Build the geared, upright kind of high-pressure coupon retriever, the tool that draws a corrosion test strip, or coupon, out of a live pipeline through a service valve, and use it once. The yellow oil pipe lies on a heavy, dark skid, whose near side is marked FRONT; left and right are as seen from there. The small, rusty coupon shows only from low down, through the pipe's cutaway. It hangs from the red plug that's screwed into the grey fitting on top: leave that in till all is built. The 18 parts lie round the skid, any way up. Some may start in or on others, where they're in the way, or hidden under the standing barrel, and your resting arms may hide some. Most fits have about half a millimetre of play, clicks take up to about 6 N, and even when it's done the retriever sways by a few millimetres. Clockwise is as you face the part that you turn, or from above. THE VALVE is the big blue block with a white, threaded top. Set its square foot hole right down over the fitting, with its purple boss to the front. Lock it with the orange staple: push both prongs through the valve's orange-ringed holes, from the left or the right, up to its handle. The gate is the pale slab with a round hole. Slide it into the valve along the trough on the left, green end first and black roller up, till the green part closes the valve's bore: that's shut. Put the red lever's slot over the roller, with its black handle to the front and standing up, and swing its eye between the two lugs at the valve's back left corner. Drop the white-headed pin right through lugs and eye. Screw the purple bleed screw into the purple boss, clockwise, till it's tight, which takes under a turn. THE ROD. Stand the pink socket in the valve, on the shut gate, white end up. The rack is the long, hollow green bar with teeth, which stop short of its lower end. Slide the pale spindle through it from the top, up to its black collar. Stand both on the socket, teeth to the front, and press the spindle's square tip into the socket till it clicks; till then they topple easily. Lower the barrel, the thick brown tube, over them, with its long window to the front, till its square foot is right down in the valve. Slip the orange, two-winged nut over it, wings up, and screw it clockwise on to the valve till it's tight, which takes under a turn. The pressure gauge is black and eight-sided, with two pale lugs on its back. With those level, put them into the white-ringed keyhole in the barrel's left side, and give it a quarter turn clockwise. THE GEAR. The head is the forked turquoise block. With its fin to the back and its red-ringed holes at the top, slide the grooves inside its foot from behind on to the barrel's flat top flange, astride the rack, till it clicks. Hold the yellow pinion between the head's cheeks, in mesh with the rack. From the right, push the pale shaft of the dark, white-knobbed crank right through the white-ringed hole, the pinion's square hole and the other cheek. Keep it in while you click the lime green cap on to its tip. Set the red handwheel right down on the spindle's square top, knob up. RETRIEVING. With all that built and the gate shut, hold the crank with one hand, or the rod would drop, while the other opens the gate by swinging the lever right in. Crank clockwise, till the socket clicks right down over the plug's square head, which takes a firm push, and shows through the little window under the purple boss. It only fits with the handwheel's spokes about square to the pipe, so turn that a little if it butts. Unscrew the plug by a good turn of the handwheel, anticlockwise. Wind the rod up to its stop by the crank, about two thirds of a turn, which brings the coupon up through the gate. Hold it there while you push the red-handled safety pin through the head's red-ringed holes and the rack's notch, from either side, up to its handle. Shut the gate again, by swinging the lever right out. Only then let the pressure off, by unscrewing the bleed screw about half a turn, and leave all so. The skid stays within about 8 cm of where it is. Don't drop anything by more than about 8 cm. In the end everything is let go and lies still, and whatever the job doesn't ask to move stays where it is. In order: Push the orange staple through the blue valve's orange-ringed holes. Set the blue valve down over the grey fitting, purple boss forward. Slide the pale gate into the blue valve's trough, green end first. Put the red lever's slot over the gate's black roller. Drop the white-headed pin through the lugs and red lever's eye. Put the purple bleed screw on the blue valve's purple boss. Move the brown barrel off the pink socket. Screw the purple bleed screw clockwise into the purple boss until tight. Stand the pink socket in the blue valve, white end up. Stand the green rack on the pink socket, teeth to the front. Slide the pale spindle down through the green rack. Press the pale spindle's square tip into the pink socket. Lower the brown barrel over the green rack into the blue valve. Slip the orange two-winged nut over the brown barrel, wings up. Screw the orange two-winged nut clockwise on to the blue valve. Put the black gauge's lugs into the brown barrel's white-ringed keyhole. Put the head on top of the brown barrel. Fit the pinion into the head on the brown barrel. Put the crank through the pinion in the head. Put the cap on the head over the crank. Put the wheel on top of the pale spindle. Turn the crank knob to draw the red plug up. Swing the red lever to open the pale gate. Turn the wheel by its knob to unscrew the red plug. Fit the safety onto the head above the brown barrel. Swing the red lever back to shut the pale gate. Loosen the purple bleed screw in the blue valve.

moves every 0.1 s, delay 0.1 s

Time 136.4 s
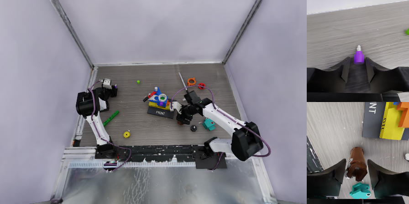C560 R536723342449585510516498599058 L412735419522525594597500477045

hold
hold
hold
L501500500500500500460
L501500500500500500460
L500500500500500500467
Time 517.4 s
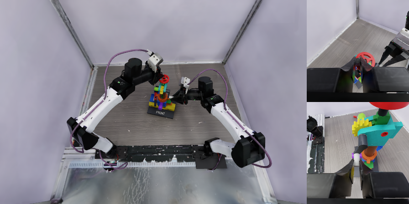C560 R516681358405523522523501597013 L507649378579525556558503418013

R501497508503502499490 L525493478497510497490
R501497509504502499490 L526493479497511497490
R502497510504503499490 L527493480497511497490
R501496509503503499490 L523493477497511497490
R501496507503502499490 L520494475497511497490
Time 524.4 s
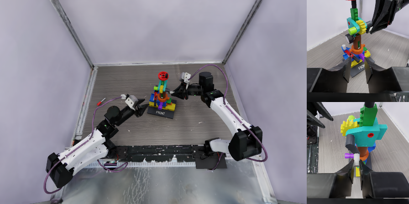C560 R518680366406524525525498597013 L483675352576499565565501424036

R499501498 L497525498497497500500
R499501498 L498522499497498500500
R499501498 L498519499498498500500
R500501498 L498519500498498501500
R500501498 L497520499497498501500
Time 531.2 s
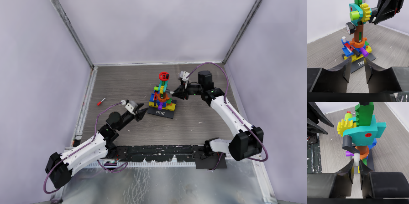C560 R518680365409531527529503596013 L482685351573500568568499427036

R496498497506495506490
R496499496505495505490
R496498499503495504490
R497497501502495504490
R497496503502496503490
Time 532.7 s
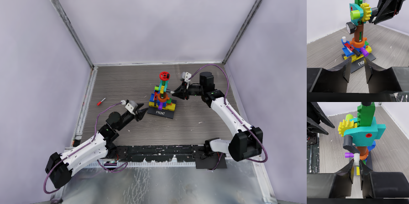C560 R519680366407525526527500596013 L482685351573500568568499427036

R497493506503497501490
R497494505503498501490
R498496503502498501490
R498497501
R498498500
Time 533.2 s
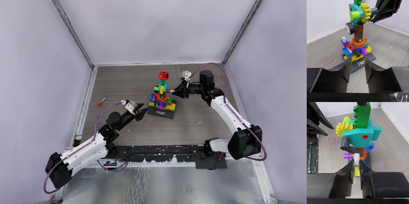C560 R519679367406524526526499596013 L482685351573500568568499427036

R498498499
R499499498
R499499498
hold
R499500498
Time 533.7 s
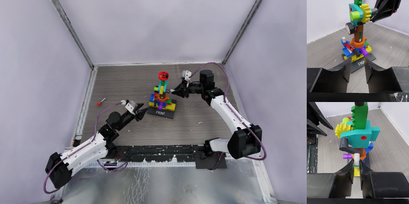C560 R519678368406524526526498597013 L482685351573500568568499427036

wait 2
R500501498
hold
R501499500
R501497502
R502495504
R502494505
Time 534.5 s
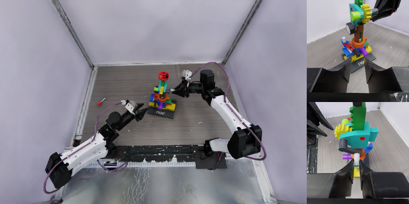C560 R519677368406523526526497597013 L482685351573500568568499427036

R502495505
R502497504497500499490
R502498504496500498490
R502499504496501498490
R503502503496501498490
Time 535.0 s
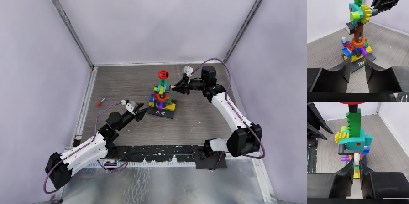C560 R519672371405521525525495597013 L482685351573500568568499427036

R503507501496502498490
R503510501495502498490
R502511501495502498490
R503511502495502498490
R503511502495502497490
R503510501496502498490
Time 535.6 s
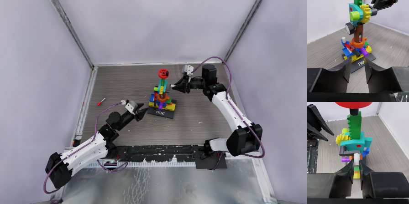C560 R519671371405520524524495597013 L482685351573500568568499427036

R502509501496502498490
R502507501497502498490
R502507501498502498490
R502506502498502498490
R501504502
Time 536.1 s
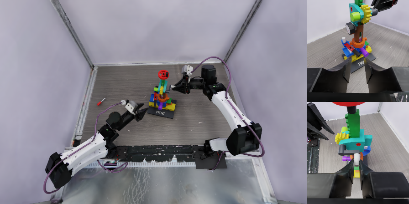C560 R519672370405522524524498597013 L482685351573500568568499427036

R501502502
R501501502
hold
hold
hold
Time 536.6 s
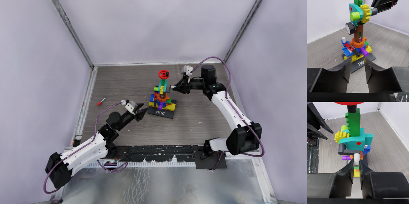C560 R519673371406523525525498597013 L482685351573500568568499427036

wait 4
R500496500
R500494500
R500491500
R500487500
R500485500
R499483499
R499484498
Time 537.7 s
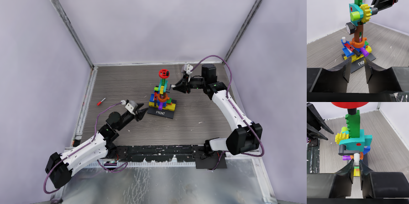C560 R520672371406524525526499597013 L482685351573500568568499427036

R499485496
R498485495
R497483494
R497484495
R497485495503499502490
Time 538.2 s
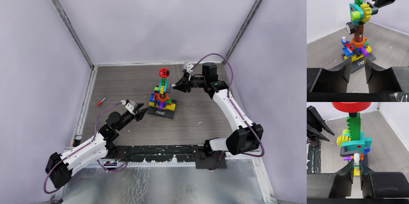C560 R520669370407525525526500596013 L482685351573500568568499427036

R498487495503499502490
R498488496503499502490
R498488496503499502490
R498488496503499502490
R498488496503499502490
R498488496503499502490
R498489496503499502490
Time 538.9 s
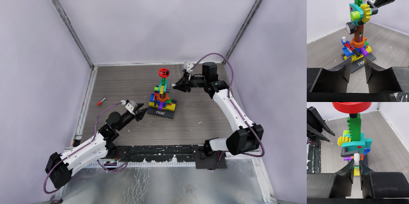C560 R520668370407525526526499596013 L482685351573500568568499427036

R498492498
R499497500
R499500502
R499500502
R499500502
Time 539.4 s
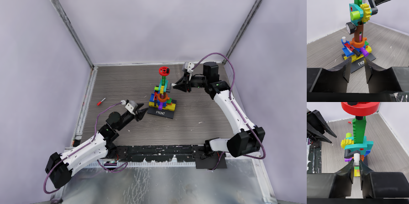C560 R519665369406524526526498597013 L482685351573500568568499427036

R499501502
hold
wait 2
R500502501
R500502501
R500502501
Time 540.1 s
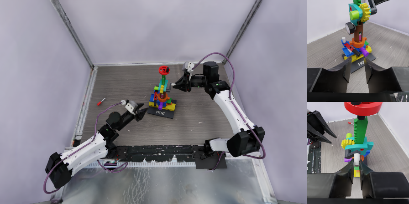C560 R519665369406523526526497597013 L482685351573500568568499427036

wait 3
R501502500
R500500498
R500498495
R499496493
R499494491
R498492488
R498491485
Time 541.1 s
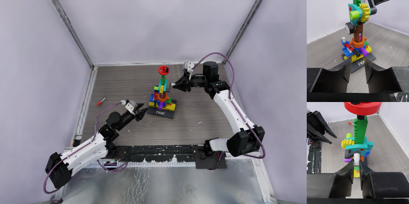C560 R519665369406522525525497597013 L482685351573500568568499427036

R498490484
R498490483
R499493486
R499495486
R499496485
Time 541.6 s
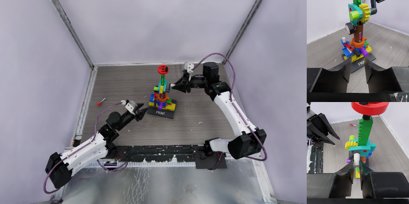C560 R518663366405522524524497597013 L482685351573500568568499427036

R499497485
R500497487
R500498488
R501498489
R500498489
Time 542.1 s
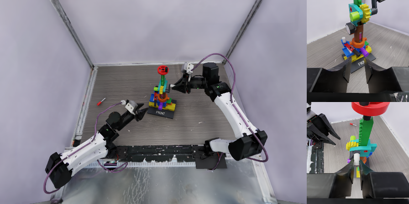C560 R517662365406523525525497597013 L482685351573500568568499427036

R500498489
R500498490
R501498493
R501500496
hold
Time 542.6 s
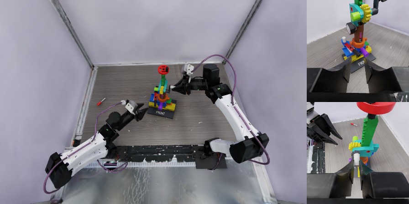C560 R517662362406523526526497597013 L482685351573500568568499427036

hold
hold
R501500499 L487506505496500504500
R500500498 L474512510493499508500
R500500498 L470515511491499509500
R500500497 L467521510488501511500
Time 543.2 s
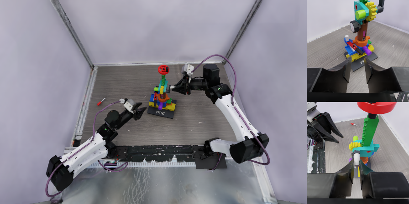C560 R517662362406523526526497597013 L477685353570503571571499430036

R500500497 L470528505486505513500
R499500497 L473528503486505513500
R499500496 L472529502486506513500
R499501496 L473531501484507513500
R499501495 L470531503484507513500
